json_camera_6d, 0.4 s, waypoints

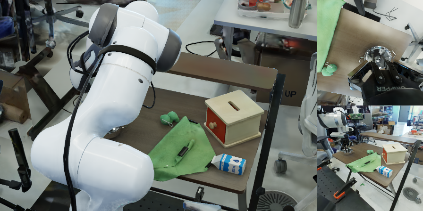R -182 58 1759, 1 81 58, -100 0 2, 30. Camera 1129, 0 -81 -59
{"arm": {"position": [-0.182, 0.058, 1.759], "rotation": [-0.012, 0.581, -0.814, -1.000, 0.003, 0.017], "gripper": 0.030}}

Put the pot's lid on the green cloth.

{"arm": {"position": [-0.184, 0.058, 1.764], "rotation": [-0.012, 0.588, -0.809, -1.000, -0.007, 0.010], "gripper": 0.000}}
